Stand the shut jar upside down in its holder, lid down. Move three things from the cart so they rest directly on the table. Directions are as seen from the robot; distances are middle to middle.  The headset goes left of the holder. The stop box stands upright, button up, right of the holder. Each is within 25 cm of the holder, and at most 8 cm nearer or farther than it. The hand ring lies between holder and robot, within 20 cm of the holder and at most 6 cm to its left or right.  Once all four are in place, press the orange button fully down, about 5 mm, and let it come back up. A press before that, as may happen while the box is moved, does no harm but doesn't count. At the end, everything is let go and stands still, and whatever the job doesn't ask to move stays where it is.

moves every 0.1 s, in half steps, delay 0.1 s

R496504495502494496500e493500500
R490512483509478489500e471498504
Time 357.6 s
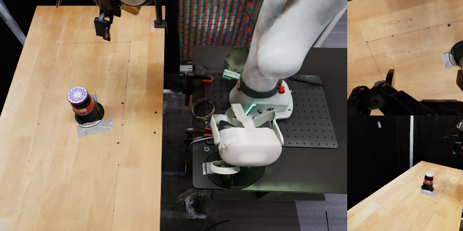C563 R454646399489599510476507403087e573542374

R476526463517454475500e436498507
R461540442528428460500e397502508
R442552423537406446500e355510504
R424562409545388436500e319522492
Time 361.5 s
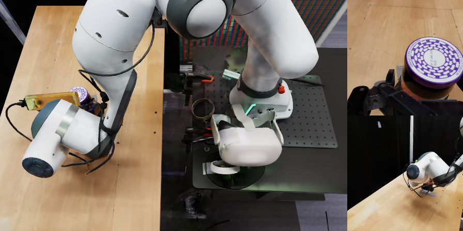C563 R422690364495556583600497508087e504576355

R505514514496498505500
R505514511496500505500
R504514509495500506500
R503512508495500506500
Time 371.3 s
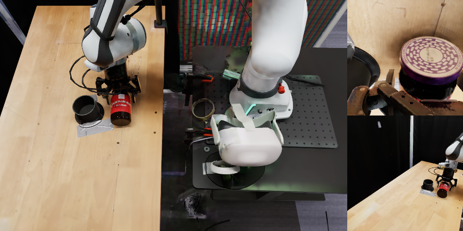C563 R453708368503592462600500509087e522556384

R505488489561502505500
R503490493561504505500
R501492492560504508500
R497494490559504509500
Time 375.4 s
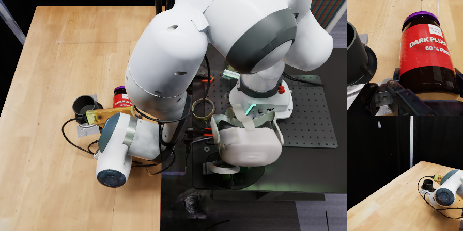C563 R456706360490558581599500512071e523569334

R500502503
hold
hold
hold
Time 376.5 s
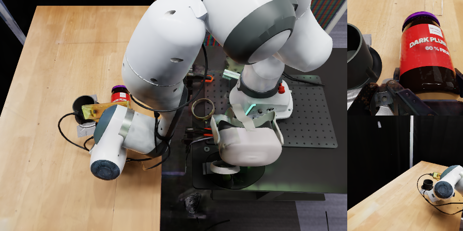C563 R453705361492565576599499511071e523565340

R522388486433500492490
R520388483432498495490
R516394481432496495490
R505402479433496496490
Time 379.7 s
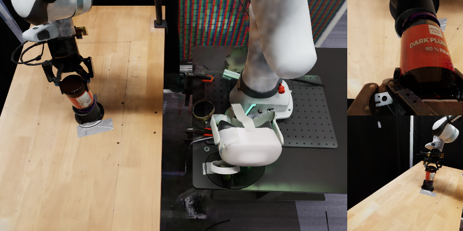C563 R424674359508582444599498512071e519558373

R491486501
R494490502
R498492501
R502494499
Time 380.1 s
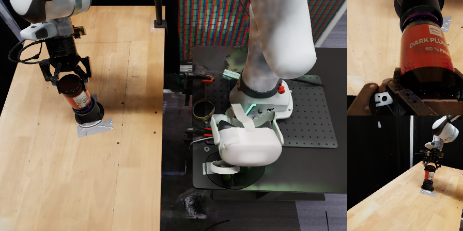C563 R422672359507582443599500512071e519558373

R503496498
R503496498
R504496499
R504496499
R504496499
R504498499
R504498499
R506500501
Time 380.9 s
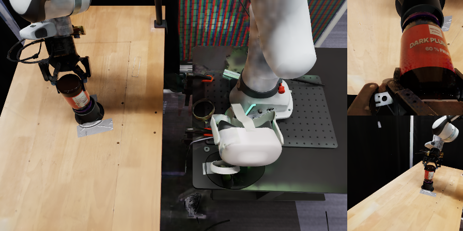C563 R422672359507582443599500512071e519558373

R506500501
R506502501
R506502501
R504502499
R506500501
R507500503503500498490
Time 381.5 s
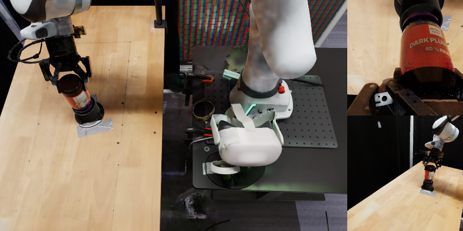C563 R423672359507582443599500512071e519558373

R504500502
R502500503
R502502503
R502502503
R502502503
hold
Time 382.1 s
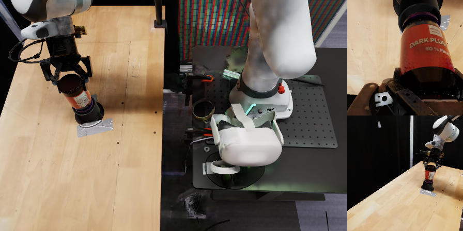C563 R423672359507582443599500512071e520557373

hold
hold
hold
hold
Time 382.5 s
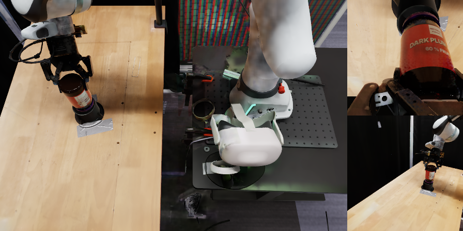C563 R424672360508582444599499512071e520557373

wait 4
R496500501
R494500502500500503490
R494500502
R494500502
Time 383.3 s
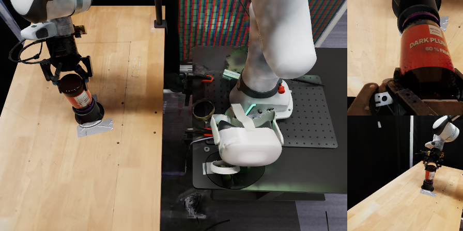C563 R423672359507583444599499512071e520557373

R496500501
hold
hold
hold
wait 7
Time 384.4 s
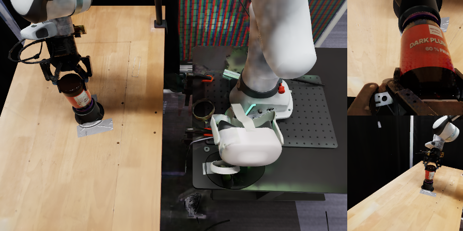C563 R423672360507583444599500512071e520557373

R496506498
R496512501
R497524500
R498536501
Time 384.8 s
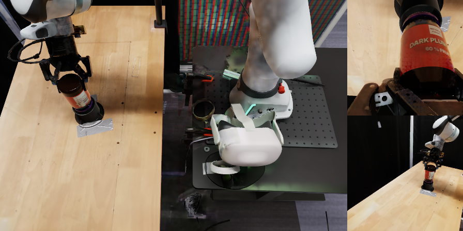C563 R423672359506582444599501512071e520557373

R498552501
R500564500
R500572500
R502574499
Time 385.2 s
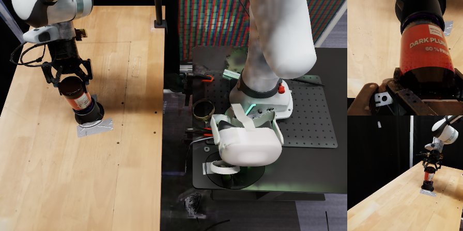C563 R422677360506583444599501512071e518559373

R502568499
R502560499
R498548501
R500536500
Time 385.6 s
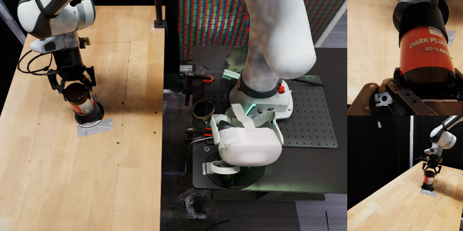C563 R423685360506583444599500512071e514562372

R499524498
R499518498
R499512498497500500516
R499512498497500500516
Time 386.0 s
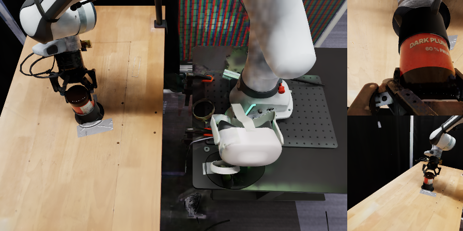C563 R423688360506583444599501512071e513563372

R499512498497500500516
R502512499499500498511
R506516501
R506516501
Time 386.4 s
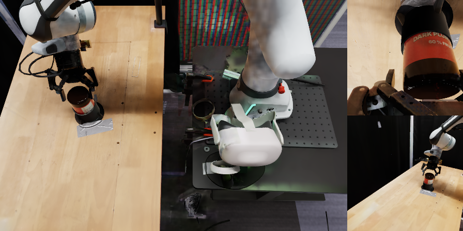C563 R422687359505582443599502511087e513563372

R506516501
R506514501
R504510502
R501504502
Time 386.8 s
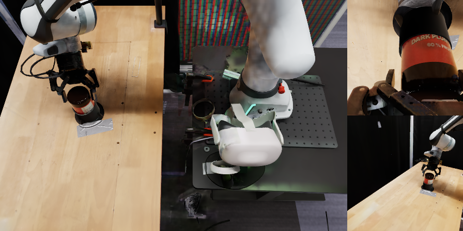C563 R423689359506582443599500511087e512564373

hold
hold
R496474518
R495452534
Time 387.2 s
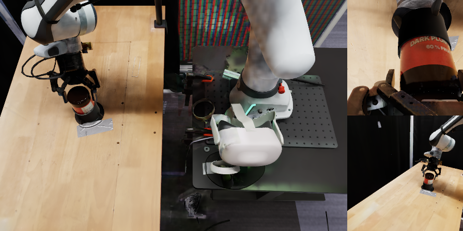C563 R423689359506582443599500512087e512564373

R495420541
R502394540
R509368530
R512352521
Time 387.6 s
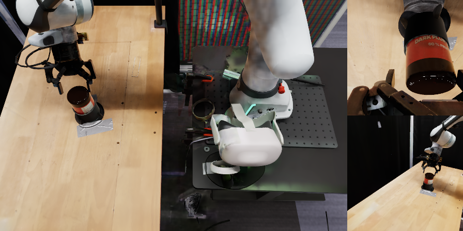C563 R420682365505583444599502513087e514562375

R517386510
R520426503498502494500
R520466500500502493500
R522490499500502493500
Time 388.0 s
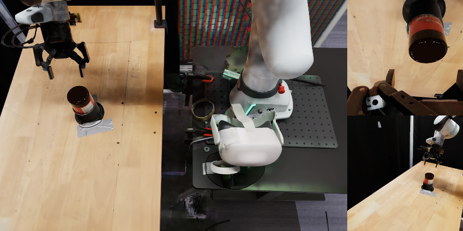C563 R419666367504582443599504512087e520557376

R520498500500502493500
R520498500500502493500
R518498502500502493500
R513496501
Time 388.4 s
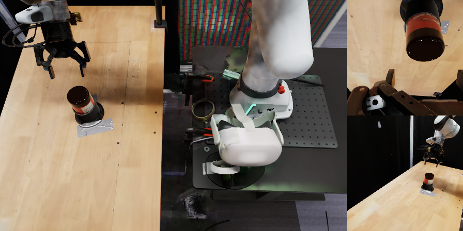C563 R420666367505582443599502512087e520557376

R509496499
R505496496
R502496496
R502496496
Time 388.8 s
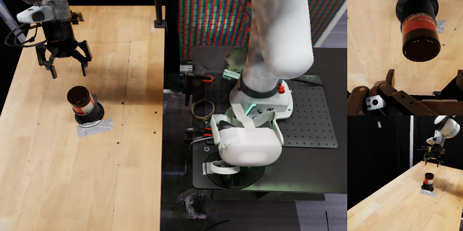C563 R422666367507582443599500511087e520557376

R502496499
hold
hold
hold
